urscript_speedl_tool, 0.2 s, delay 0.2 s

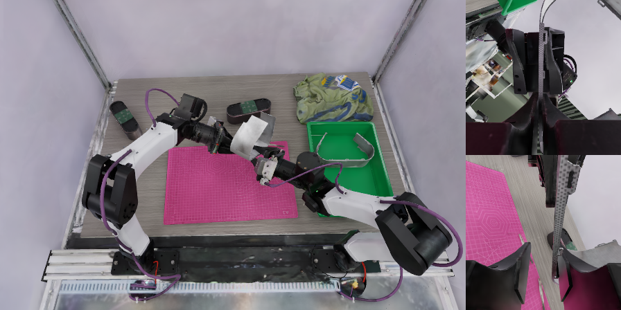R 39 783 450, -87 7 49, 32 -68 66, 30. L 3 733 434, 92 38 -13, 38 -70 61, 2. Camera 962, -3 87 49, 100 3 0

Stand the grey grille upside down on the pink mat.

speedl(in_tool([-0.006, -0.003, -0.073, 0.03, -0.03, 0.01]), a=5) # right
rq_move(167) # right
speedl(in_tool([0.012, -0.001, -0.015, 0.02, 0.01, 0.00]), a=5) # left
rq_move(255) # left
